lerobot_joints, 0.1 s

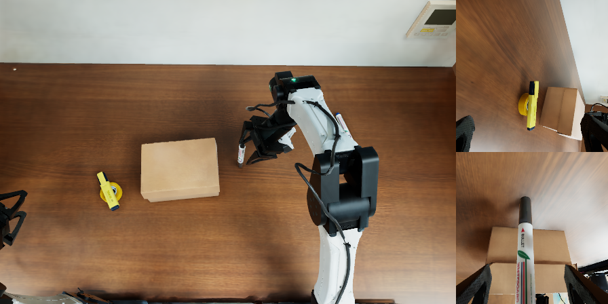R joints 10 130 109 -76 -34 82, 394 -82 95, -19 54 -82, -96 -28 3, 61. L joints 68 97 56 -53 60 20, 235 446 124, 79 -36 -49, 34 -41 85, 85. Camera 44 -31 835, 43 0 -90, 1 -100 1
{"right_j1.pos": 10.4, "right_j2.pos": 129.5, "right_j3.pos": 108.9, "right_j4.pos": -75.9, "right_j5.pos": -34.3, "right_j6.pos": 81.5, "right_grip.pos": 64, "left_j1.pos": 68.0, "left_j2.pos": 97.1, "left_j3.pos": 56.1, "left_j4.pos": -52.7, "left_j5.pos": 59.9, "left_j6.pos": 20.1, "left_grip.pos": 89}

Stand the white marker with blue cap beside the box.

{"right_j1.pos": 10.4, "right_j2.pos": 129.5, "right_j3.pos": 108.9, "right_j4.pos": -75.9, "right_j5.pos": -34.2, "right_j6.pos": 81.5, "right_grip.pos": 89, "left_j1.pos": 68.0, "left_j2.pos": 97.1, "left_j3.pos": 56.1, "left_j4.pos": -52.7, "left_j5.pos": 59.9, "left_j6.pos": 20.1, "left_grip.pos": 90}
